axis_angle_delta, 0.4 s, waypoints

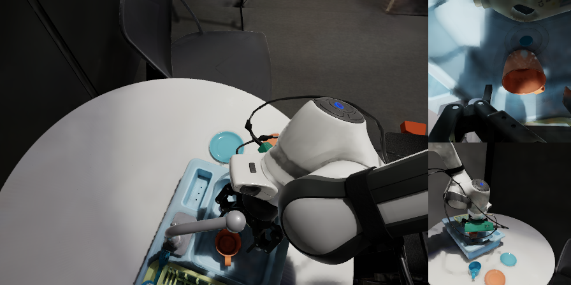R 616 31 110, 32 37 -87, -76 65 0, 77. Camera 652 127 721, 4 -45 -89, -100 -10 0

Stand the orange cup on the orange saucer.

position: 1.4 1.5 -3.7; rotation: 0.05 -0.80 0.60 0.1; gripper: 7.7
